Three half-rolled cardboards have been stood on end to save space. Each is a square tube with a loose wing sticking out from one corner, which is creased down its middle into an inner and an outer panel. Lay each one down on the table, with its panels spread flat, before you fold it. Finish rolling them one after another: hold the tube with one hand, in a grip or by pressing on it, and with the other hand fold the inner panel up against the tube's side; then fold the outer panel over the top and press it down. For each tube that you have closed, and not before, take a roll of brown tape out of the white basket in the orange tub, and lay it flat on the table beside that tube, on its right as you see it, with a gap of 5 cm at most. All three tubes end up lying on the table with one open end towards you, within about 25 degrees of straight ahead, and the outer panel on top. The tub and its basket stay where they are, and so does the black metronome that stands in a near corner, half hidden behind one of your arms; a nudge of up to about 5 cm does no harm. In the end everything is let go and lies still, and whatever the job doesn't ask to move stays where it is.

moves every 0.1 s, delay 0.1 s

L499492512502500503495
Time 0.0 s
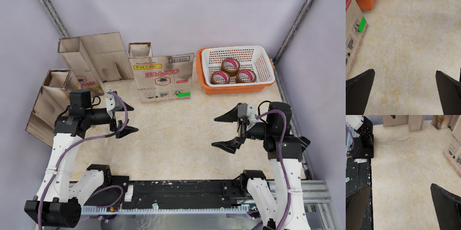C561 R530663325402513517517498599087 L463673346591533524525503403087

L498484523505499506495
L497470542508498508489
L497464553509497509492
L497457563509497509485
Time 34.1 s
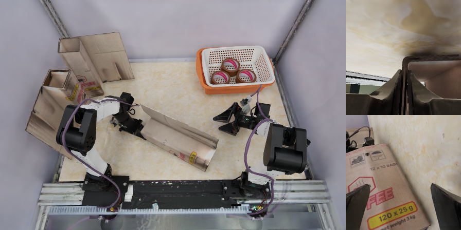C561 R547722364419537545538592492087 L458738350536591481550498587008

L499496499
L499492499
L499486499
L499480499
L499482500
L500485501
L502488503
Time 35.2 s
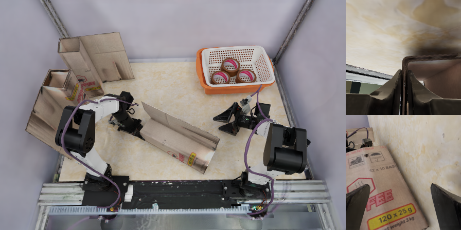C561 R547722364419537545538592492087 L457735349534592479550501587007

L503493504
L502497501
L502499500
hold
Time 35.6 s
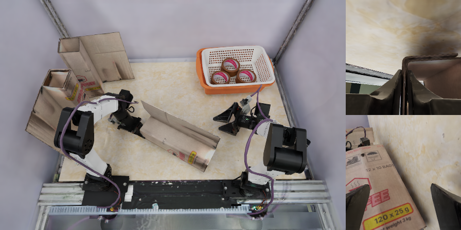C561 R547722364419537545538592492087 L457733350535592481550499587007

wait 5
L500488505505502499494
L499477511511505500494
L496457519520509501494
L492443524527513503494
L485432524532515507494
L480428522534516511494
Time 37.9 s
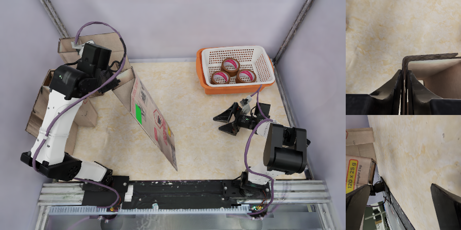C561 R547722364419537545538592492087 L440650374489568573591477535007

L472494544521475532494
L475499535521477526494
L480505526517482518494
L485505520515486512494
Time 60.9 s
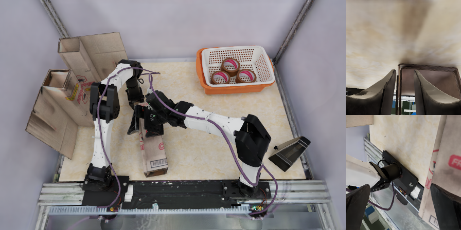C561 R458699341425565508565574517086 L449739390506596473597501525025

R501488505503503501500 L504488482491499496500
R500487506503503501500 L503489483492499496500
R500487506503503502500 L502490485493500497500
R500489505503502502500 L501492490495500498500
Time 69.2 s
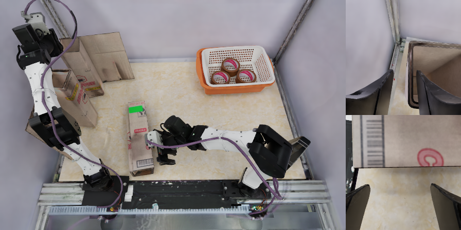C561 R477719319426566486482500598086 L371654427486540591599499516032

R527501432506515477500 L503504514502502501500
R520498435507515479500 L503505512
R500494444506512484500 L503506512
R480487451506510489500 L503506512
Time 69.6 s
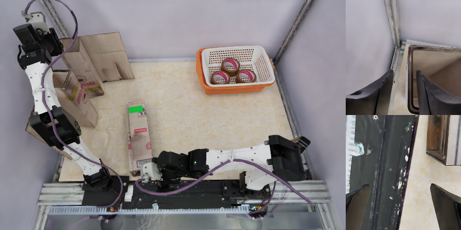C561 R483718291441580490482499598086 L371654428486538591599499516032

R460496469503506492500 L502506511
R452506483501502493500 L502503507
R449513505499500496500 L501498503
R449514518498498498500 L500496500
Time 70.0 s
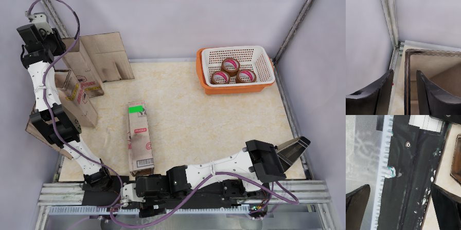C561 R469717277447584489480500598086 L372657431487538591599499515032

R458510529498498500500 L500496500
R465505533500497502500 L500496499
R478500532501497502500 L500496499
R485497531502497502500 L500497499
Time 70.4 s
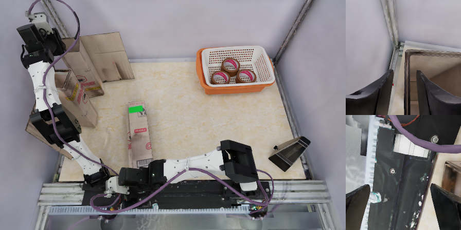C561 R455722285449585486480504598086 L372657431487538592599499515032

R489496532502498501500 L500497499
R492497534 L500497499
R494499534 L500497499
R497501534 L500498499
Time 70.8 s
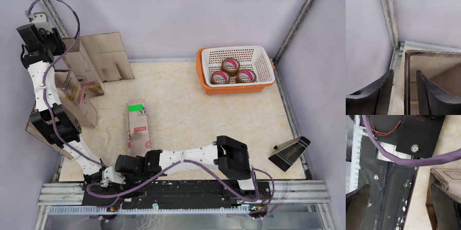C561 R452721292447584484479505598086 L372656431487538592599499515032

R498502530503499499500
R499501525503499499500
R500501517503499499500
R501501512
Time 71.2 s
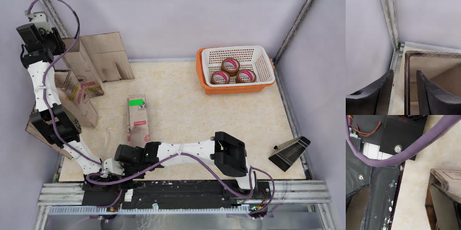C561 R450721299447583484478505597086 L372656431487537592599500514032

R502502510
R502502509
R502502509
R502502510
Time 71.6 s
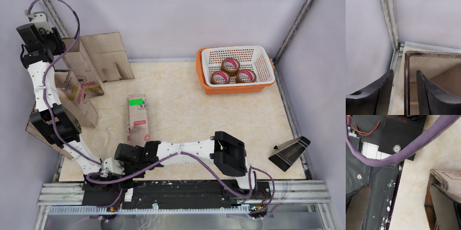C561 R450721299447583484477504597086 L372656431487537592599499514032

R502502509
R502502508
R502502505
R501502503
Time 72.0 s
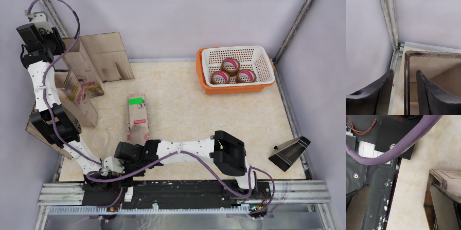C561 R450721301448584484477504597086 L372656431487537592599499514032

R501501502
hold
hold
hold
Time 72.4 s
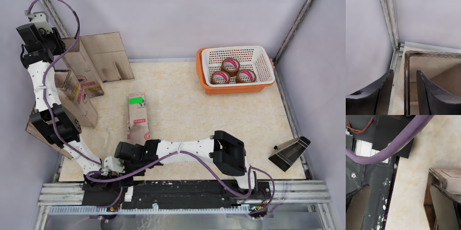C561 R451721301448584486478503597086 L372656431487537592599499514032

hold
hold
R501497495 L500500500500500500468
R503495490 L501500500500500500468
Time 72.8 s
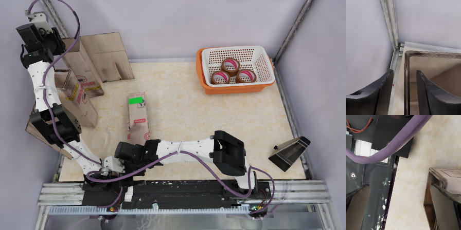C561 R451721301448584486478502597086 L372656431487537592599499514020

R508486487 L500496500500500500480
R513478485 L500492500500500500494
R521465492501497504500 L500486499500500500494
R525451499503495509500 L500480500500500500494
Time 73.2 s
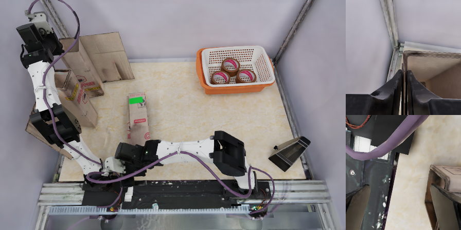C561 R453721301451586487478502598087 L372656431487538592599499514007

R532447519506493514500 L499482502
R535449536508492517500 L499493504
R541467554506495516500 L498507504
R541480560505496515500 L498513505497500498494
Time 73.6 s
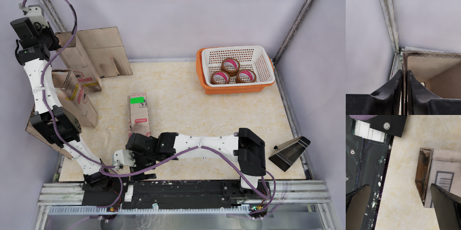C561 R465708312443581492477494597087 L373648430487535593599500514007

R539494559501499514500 L498511505
R536501556498500514500 L498509506
R526508555493502516500 L498508505
R517512555491503518500 L499505504
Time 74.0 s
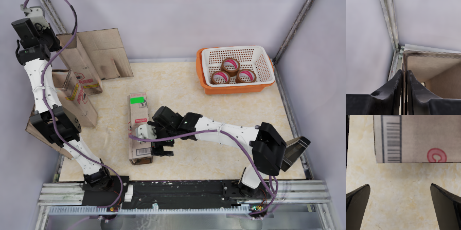C561 R479711332439579496485494599087 L372650431487537592599500514007

R496515553490499522500
R479523551490496523500 L501494500
R461529540492491523500 L500494499
R449524533496489524500 L500493499
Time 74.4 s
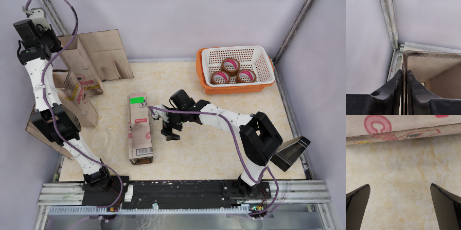C561 R484721353430571493495504600087 L372652432487538592599499514007

R442508522501488523500 L501494499
R442499514504489522500 L501495499
R446491504504492517500 L501496499
R448489495503494514500 L500497499
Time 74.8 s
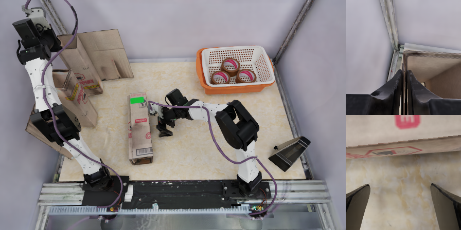C561 R473732362422562488490507599087 L372652432487538592599500514007

R446485490502496511500 L500497499
R445483490501499509500 L500497499
R444483494501503507500 L500498499
R444485496501505506500 L501498500
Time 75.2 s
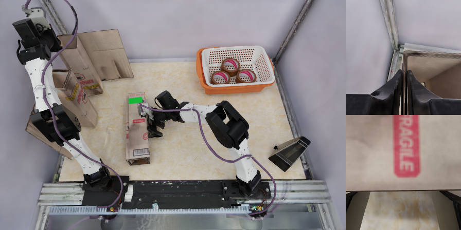C561 R460732360419557487487504599087 L372652432487538592599500514007

R444487497500507505500 L501498500
R444488497500507504500 L501498500
R444487497500507504500 L500498499
R445487497500507504500 L500498499
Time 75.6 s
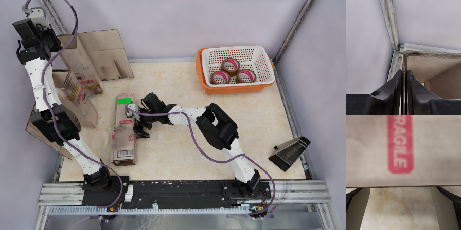C561 R445731360418557492492503600087 L372652432487538592599500514007

R449488495499506504500 L500498499
R454491493499506503500 L500498499
R462493492498505502500 L500498499
R468495491498504501500 L500498499
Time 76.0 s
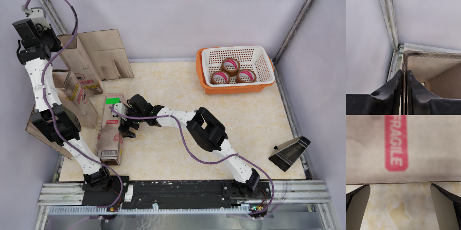C561 R430730361416555498498501600087 L372652432487538592599499514007

R478494491498502501500 L500498500
R486494492
R492493492
R493493492
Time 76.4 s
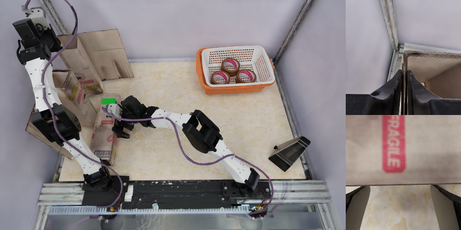C561 R425730361417556500502501600087 L372652432487538592599499514007

R492492492499499503500
R492492491499499503500
R492492492499499503500
R492492493500499503500
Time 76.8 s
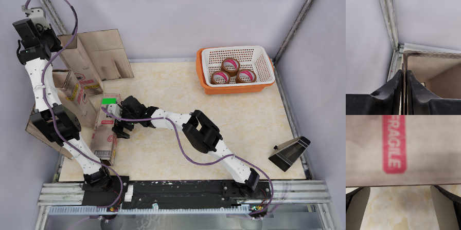C561 R425731361417556500502503600087 L372652432487538592599499514007

R494492496
R496493499
R497493502
R498494502
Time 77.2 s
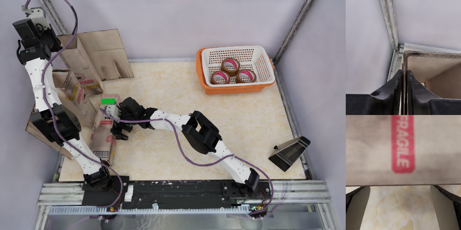C561 R424730359417555499501503600087 L372652432487538592599499514007

R499495502
R499496501
R500497501
R500497501
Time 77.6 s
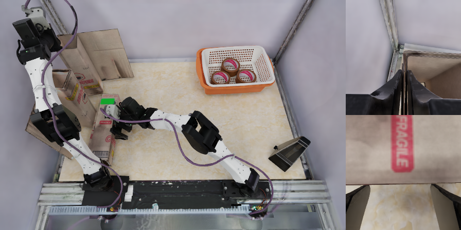C561 R423729359416554500501503600087 L372651432487537592599499514007

R501498500
R501498500
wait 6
R503493500
R506486500
R511476500
R516466500
R524457499
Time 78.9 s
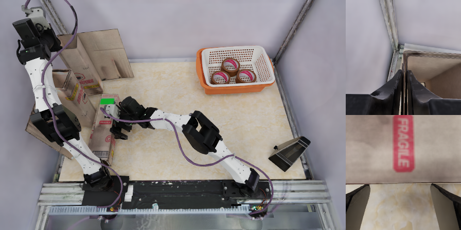C561 R424727359415553499501503600087 L372651432487537592599499514007

R531455499499500498500
R545460502496501497500
R555466503493502495500
R569473503487505493500
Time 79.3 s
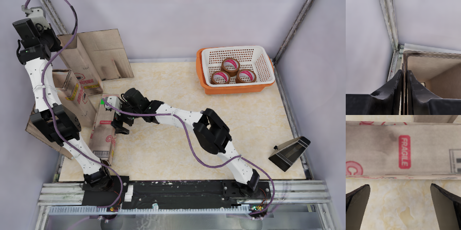C561 R430710359414550499500502600087 L372651432487537592599499514007

R577475503482507492500
R585481500476510490500
R589486497471512489500
R593497493466515488500 L508497499501498495494
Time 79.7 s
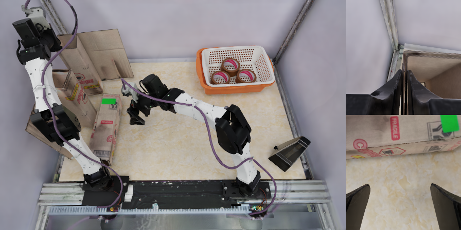C561 R451698364415552500509514599087 L372651432487537592599499514007

R595507489463518487500 L517494498502497489494
R596518485459520487500 L532491495502496479494
R595523484457523487500 L547490493502495471494
R594527483455525490500 L562494486499495464494
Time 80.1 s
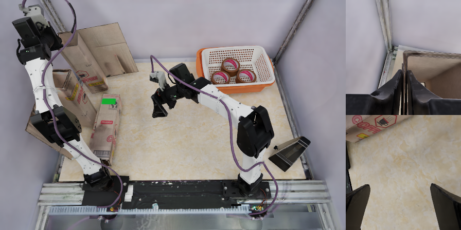C561 R479694367419558501529539588087 L376647431489535593598489515007

R592529482455526492500 L571500480495496459494
R589532481455528496500 L576513470488497460494
R586532481456528500500 L577522465483499462494
R583532482459528507500 L575535457477502469494
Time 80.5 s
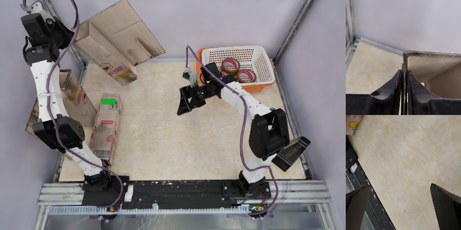C561 R508702369423563503554563556087 L398639425501532595590458514007

R580531483463529513500 L572543452473505475494
R575530484472528519500 L567553447469508484494
R569527485480526524500 L564560443466511490494
R555522489490521525500 L559568440463514497494
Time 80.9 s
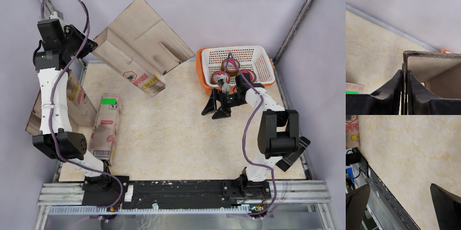C561 R537713369419557511558580513087 L420643412516544588580442514007

R545518493499517525500 L555574437460517501494
R523519494502509518500 L549579436457518507494
R507521493500503513500 L544582435455519511494
R496515493499499509500 L539585439453519516494
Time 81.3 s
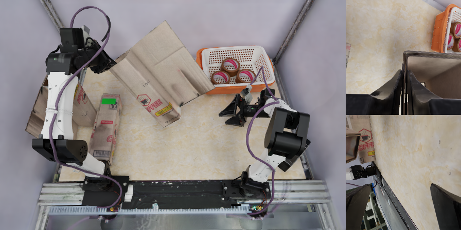C561 R553718368414543529545590501087 L440656396531566569582445515007

R494510493498498507500 L533590446451517520494
R494507492496498506500 L528593458451513524494
R494508490495498505500 L525591465452509528494
R494508489494498505500 L518587474456505528494
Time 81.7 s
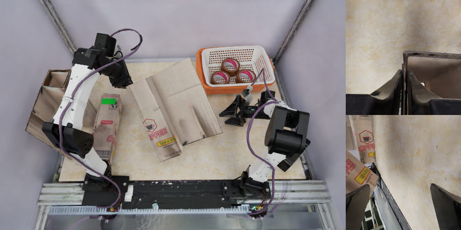C561 R553719369413539530542590505087 L456680384528592529593467516007

R494508489493499505500 L513585481460501527494
R495507489493499504500 L502582487464498522494
R496504491494499503500 L494578491467497518494
R497501495497499502500 L489571493471498512494
